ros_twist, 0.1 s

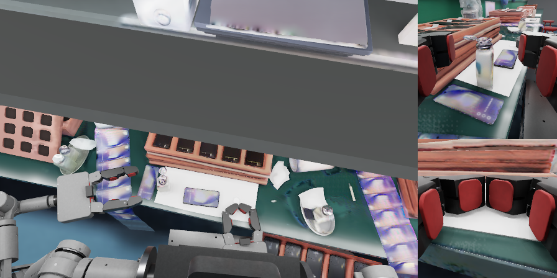R 300 -75 22, 99 16 -5, 16 -99 -2, 1. L 306 353 146, 32 -94 -13, -95 -31 -6, 106. Camera 79 54 1171, 41 2 -91, 9 -100 2

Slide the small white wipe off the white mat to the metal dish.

right_twist: {linear: {x: 0.005, y: -0.001, z: -0.004}, angular: {x: 0.00, y: 0.00, z: 0.00}}
right_gripper: {position: 0.000}
left_twist: {linear: {x: 0.000, y: 0.000, z: 0.000}, angular: {x: 0.00, y: 0.00, z: 0.00}}
left_gripper: {position: 0.106}
